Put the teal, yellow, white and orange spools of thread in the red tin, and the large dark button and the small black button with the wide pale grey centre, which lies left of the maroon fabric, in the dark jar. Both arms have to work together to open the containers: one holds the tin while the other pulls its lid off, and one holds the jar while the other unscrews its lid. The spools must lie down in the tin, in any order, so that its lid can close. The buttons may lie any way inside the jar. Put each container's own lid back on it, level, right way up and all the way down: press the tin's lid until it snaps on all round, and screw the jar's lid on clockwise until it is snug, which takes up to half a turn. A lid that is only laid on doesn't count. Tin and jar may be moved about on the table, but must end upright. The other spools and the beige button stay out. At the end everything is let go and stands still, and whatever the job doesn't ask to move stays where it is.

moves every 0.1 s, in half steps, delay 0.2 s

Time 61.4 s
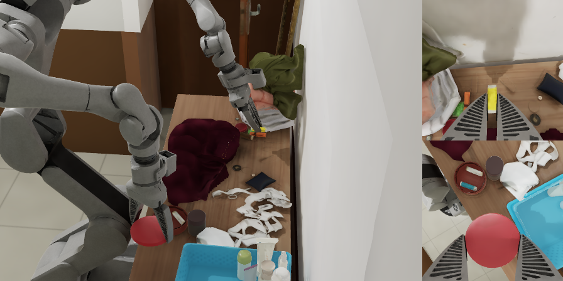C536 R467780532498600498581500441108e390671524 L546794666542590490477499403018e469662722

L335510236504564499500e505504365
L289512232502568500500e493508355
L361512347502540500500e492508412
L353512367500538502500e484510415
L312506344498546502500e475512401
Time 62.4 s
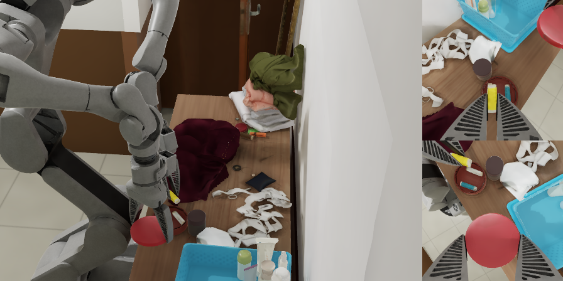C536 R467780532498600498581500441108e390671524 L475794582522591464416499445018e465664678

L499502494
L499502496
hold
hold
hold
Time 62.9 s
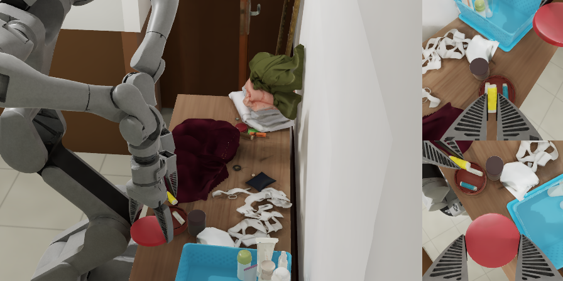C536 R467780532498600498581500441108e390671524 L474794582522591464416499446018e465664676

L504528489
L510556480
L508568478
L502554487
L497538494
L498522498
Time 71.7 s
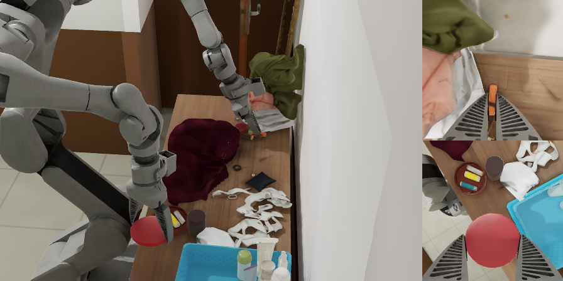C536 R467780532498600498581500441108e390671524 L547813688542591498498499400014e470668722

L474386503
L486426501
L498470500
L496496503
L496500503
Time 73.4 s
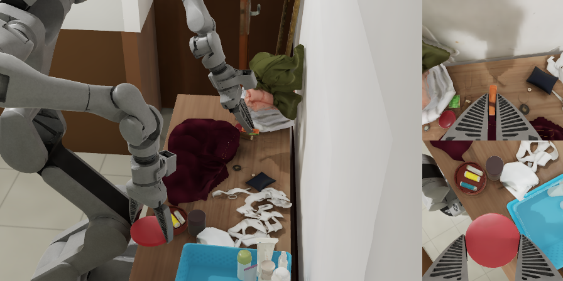C536 R467780532498600498581500441108e390671524 L537792657542590489471502404014e467655715

L288526238501570504490e489532364
L363520353501542504490e491522418
L359516378501538504490e484522428
L326502351496544503490e479524419
L314504364495542505490e475526423
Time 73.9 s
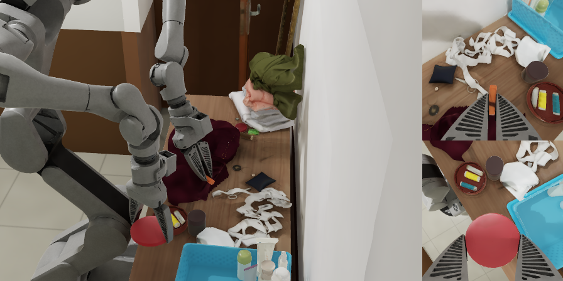C536 R467780532498600498581500441108e390671524 L499794600531591471428502430014e467659686

L378508425499528504490e483518452
L447504469500512502490e492510479
L488502490
L499502496
L499500496
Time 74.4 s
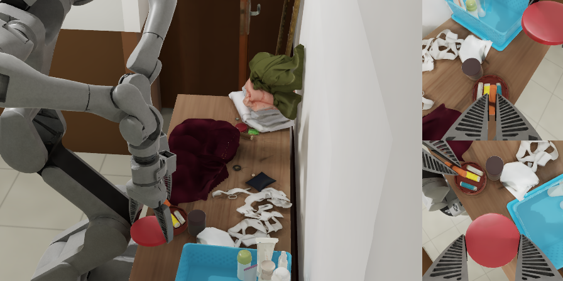C536 R467780532498600498581500441108e390671524 L470794579520591464414499449014e463663674

L499500496
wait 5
L506528491
L511556482
L506570479
L499554484
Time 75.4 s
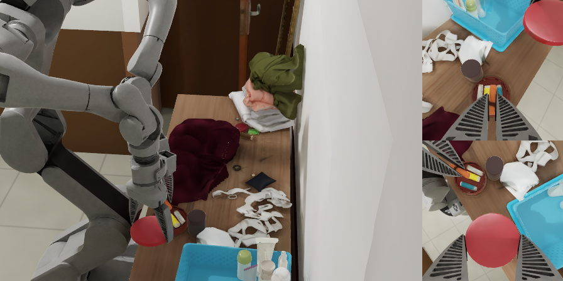C536 R467780532498600498581500441108e390671524 L472797578521591464414499449013e463666673

L493538495
L494524499
L497514496
L499506496e507516507
L500504498e508516509
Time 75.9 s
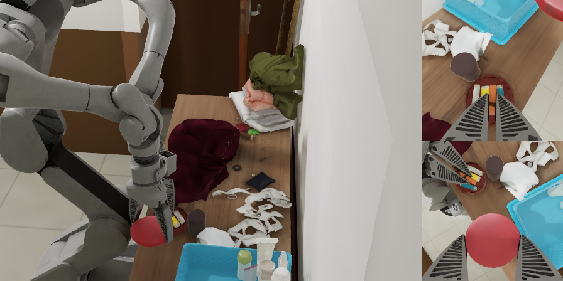C536 R467780532498600498581500441108e390671524 L472808576520591464414499449013e462674668

L501506504500500500514
L501504504500500500508
L501502504500500500505
hold
hold
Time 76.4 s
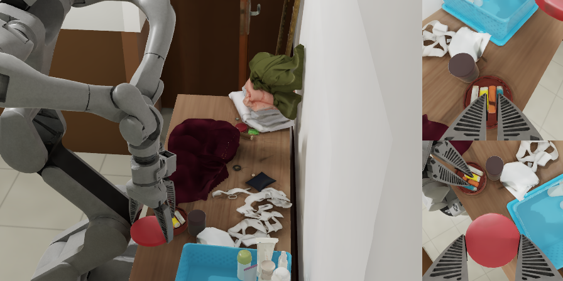C536 R467780532498600498581500441108e390671524 L472808575520591463414499450021e463676669

hold
L500486500
L500470500
L494432511500498500535
L487404527500498500535
L496434521500500500518
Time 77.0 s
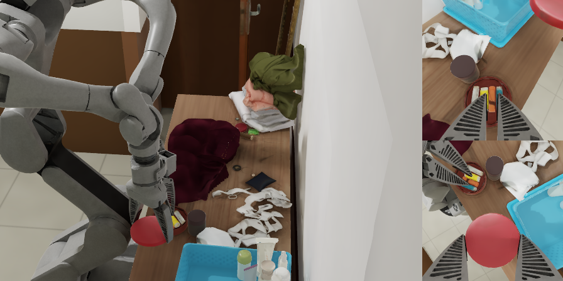C536 R467780532498600498581500441108e390671524 L471804575520591463414499450029e463673670

L504476509
L501496504
L496500503
hold
hold
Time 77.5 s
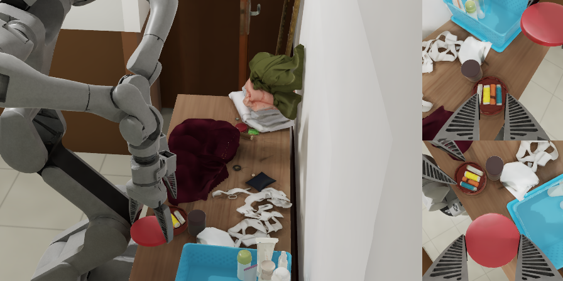C536 R467780532498600498581500441108e390671524 L471794578521590463414499449054e464666675

hold
hold
hold
R506500529500504500490 L501488526498500498521
R511500559500510500490 L500476555493502495521
R505506568498510502490 L512468563490500492511
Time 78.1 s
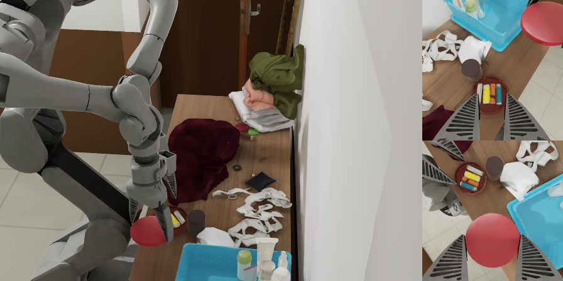C536 R468780533499600498580500441108e391671524 L470794580520591463414498449059e465665677

R500510565498510502490 L527470560486500492500
R502510565498510502490 L541474557484500491500e513474581
R502510565499512504490 L543476557482500491500e507478582
R495512538499506504490 L529476525486500492500
R494514536499506504490 L531480525487500494500
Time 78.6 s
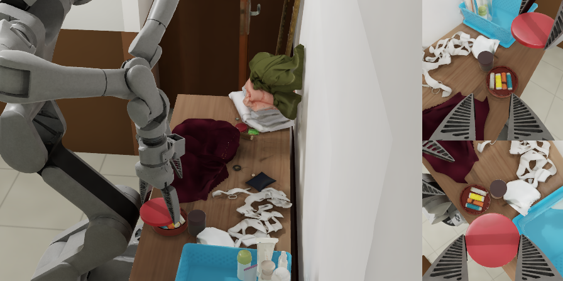C536 R472779551500600498574499433108e400671526 L473789596524586455413499451074e469660695

R504510556500510502490e546492518 L542482539484502491500
R505514562498510502490e553490525 L550482552482500489500
R508506533496506501490 L533484526487498494500
R506520531498506500490 L513488504494498499500
R507532550500508502490 L505492493
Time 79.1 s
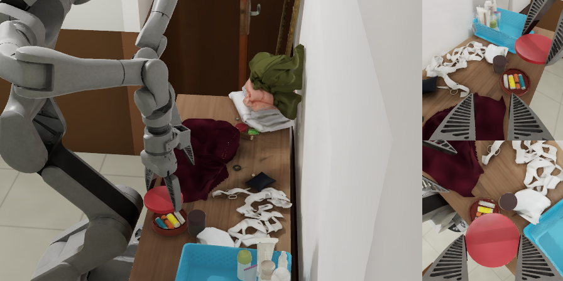C536 R473781564498600498568500427108e411671530 L482787607529578445412500453074e470660712

R508538555498508502490e548488530 L503494493
R507552539e537492526 L503494493
R514558520500502498490 L503494493
R503562518 L503496495
R496544511
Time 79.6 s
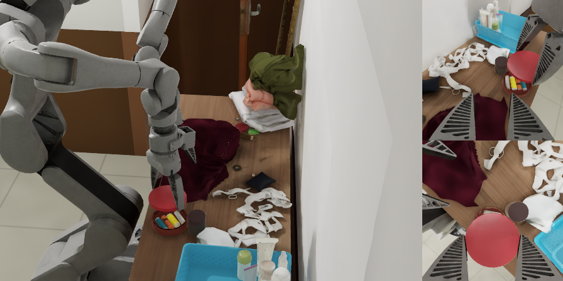C536 R475790574498600498564499423108e420671535 L483786607530577444412499452074e470660714

R495536507
R498538502e509506506
R498536500e509506506
R505526503
R502522502
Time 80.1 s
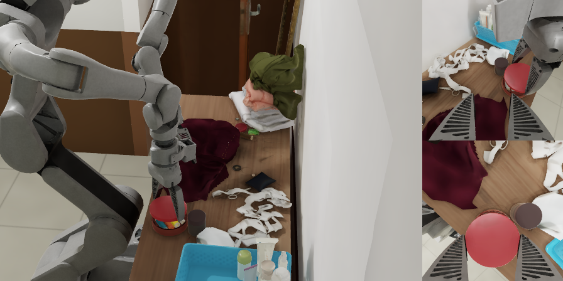C536 R475801575497600498563500422108e423676536 L483785607530577444412499452074e470660714

R502520500
R502516498
R502514498
R502514498
R504514497
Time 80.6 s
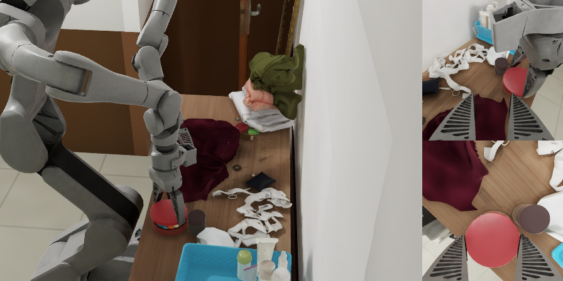C536 R475805576497600499563501422108e424678537 L483785607530577444412499452074e470660714

R502514498
R502510498
R501506496
R503502495
hold
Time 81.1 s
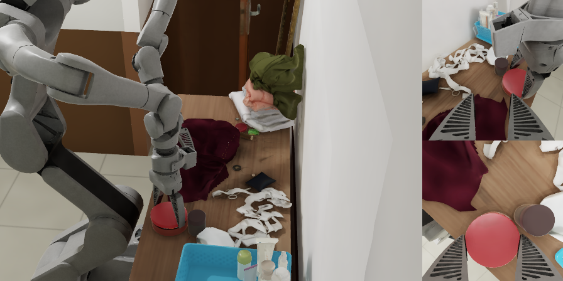C536 R475808576497600499563501422108e424679537 L483785607530577444412499452074e470660714

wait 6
R500504502
R500506500
R498508500
R498508500
R500508500
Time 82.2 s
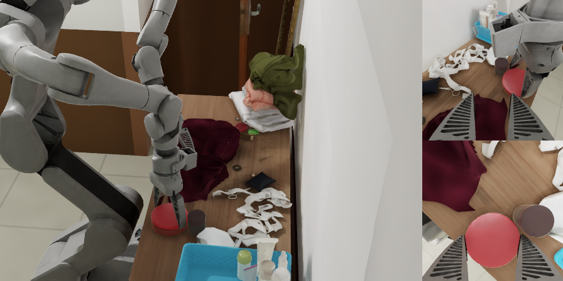C536 R475809576497600498563500423108e424679537 L483785607530577444412499452074e470660714

R502506498
R500504498
R500504500
R500504500
R500504498
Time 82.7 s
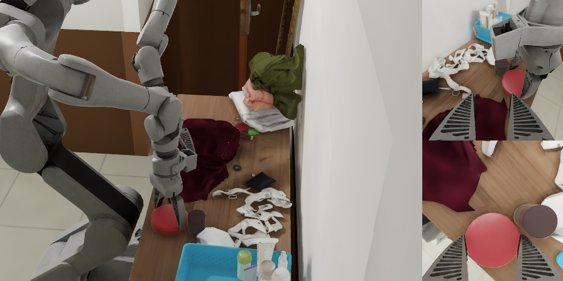C536 R475810576497600499563501423108e425680537 L483785607530577444412499452074e470660714

R500504500
R500506500
R500506498
R500506500
R500506498
R500500500
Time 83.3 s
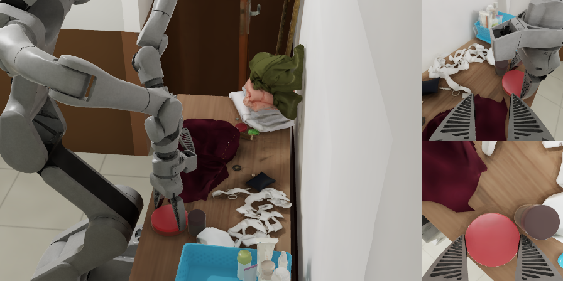C536 R475811576497600499563501423108e425680538 L483785607530577443412499452074e470660714

hold
R500500500
R500498500
R498496498
R498494498
R498494498
R500476498
R500458498
R500468500
R500484502
